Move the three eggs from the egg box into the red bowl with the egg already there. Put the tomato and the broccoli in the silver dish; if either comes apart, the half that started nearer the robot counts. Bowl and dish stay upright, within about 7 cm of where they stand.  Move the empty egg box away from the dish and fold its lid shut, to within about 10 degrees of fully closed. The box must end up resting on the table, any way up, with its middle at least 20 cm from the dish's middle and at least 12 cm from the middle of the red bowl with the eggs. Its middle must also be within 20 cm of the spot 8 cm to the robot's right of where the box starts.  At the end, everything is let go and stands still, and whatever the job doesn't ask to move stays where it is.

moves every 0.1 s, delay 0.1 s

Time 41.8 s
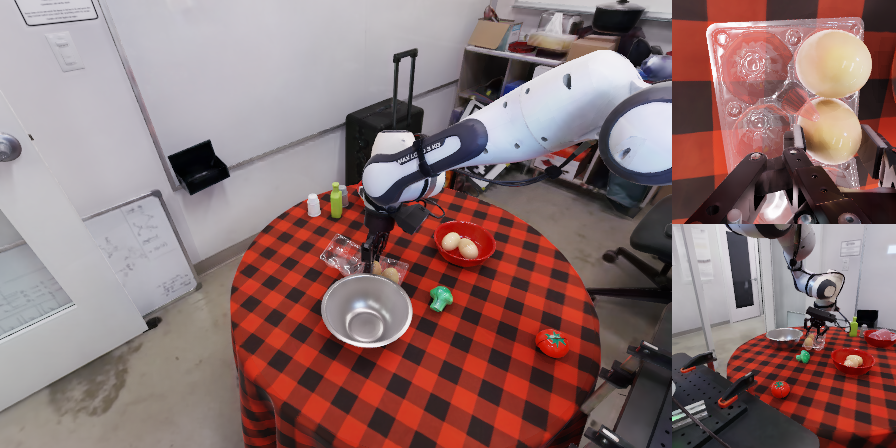C539 R515666408485595474453470417043e595546347

R503436522
R503446518
R502462512
R501479507
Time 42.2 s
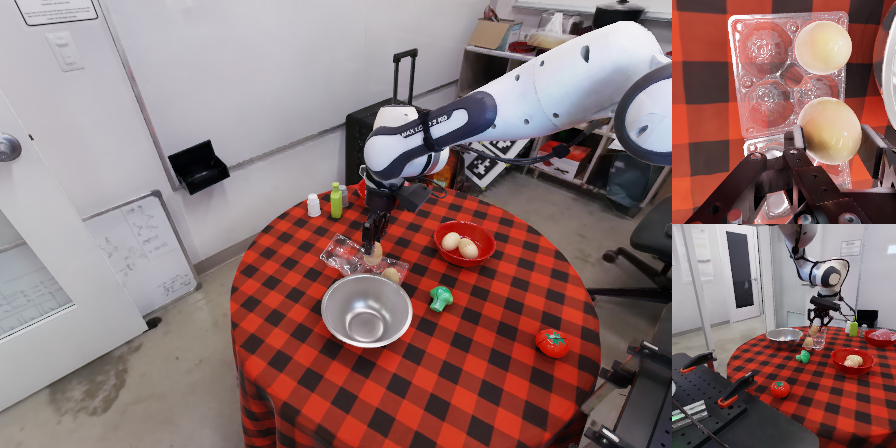C539 R515653412485596474453470417043e597540347

R500491504
R500494503
R500494504
R499494505
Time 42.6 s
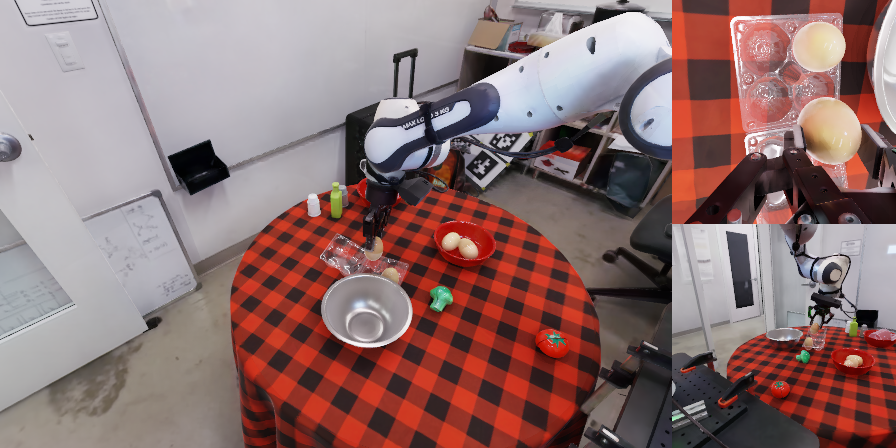C539 R516651412485595474453470417043e597539347

R499494505
R498496504
R498499503
R498501501
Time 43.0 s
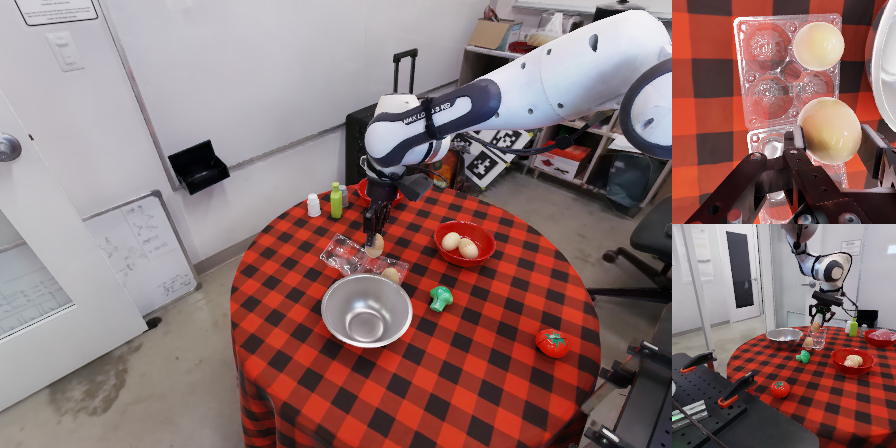C539 R516649414485595473453470417043e597539347

R498502500
R498503500
R498502500
hold
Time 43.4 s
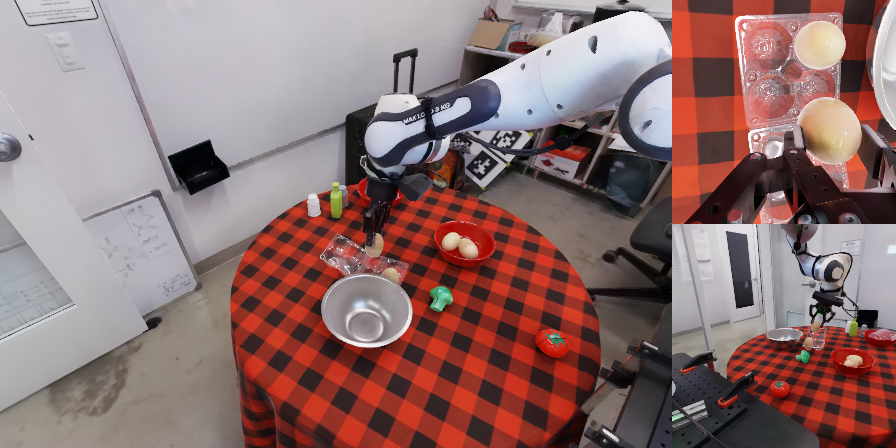C539 R516650414485595473453470417043e597539347

hold
hold
hold
hold
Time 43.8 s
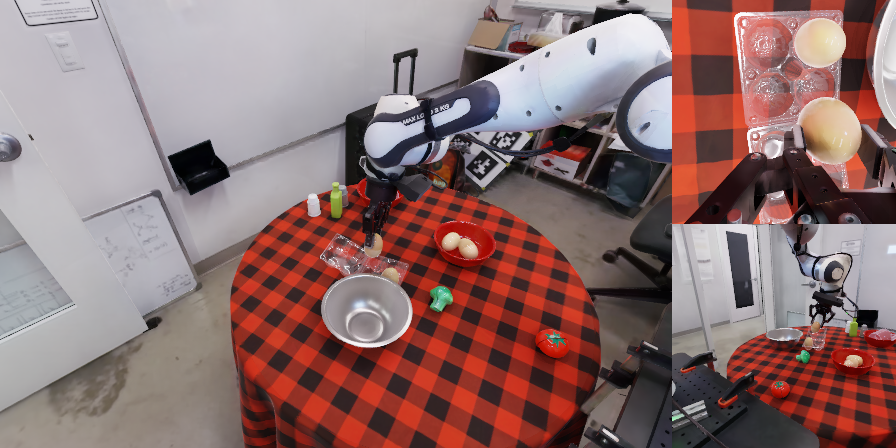C539 R515650414485595473454469417043e597540347

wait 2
R510496501500499500490
R519492502501497500490
R530491504502492500490
R539490503504488499490
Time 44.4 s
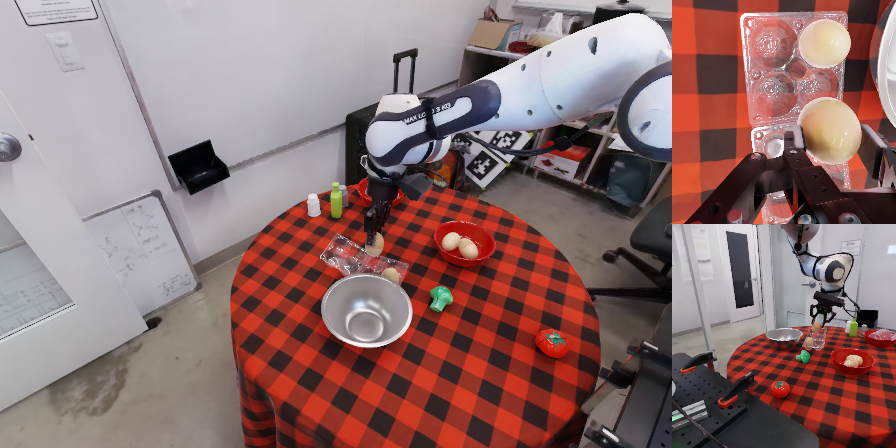C539 R518649416484595473456469415043e599539347

R546490502506483499490
R550490501508479498490
R554491501510478497490
R556491500511477497490
